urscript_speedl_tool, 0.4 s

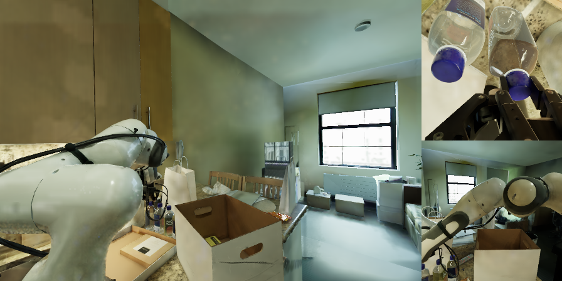R -405 403 1122, -1 94 35, -100 -2 2, 30. Camera 574, 0 0 100, 100 2 0

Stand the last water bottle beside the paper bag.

speedl(in_tool([-0.002, 0.002, -0.002, -0.01, -0.01, 0.00]), a=5)
rq_move(167)
